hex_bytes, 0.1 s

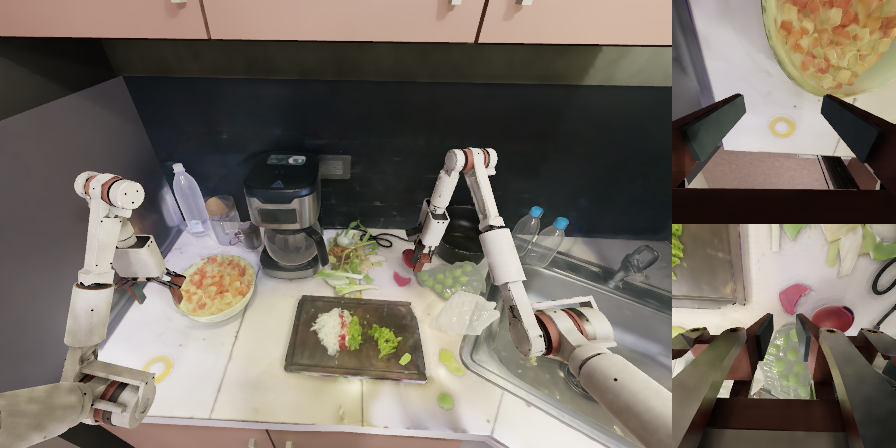R 227 593 550, -6 100 2, 2 -2 100, 26. L -408 573 409, -2 100 0, 100 2 1, 78. Base. Camera 843, 0 64 77, 100 0 0

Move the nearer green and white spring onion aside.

9FD7E488A8157C67CAAF3800800800800800800000800800800
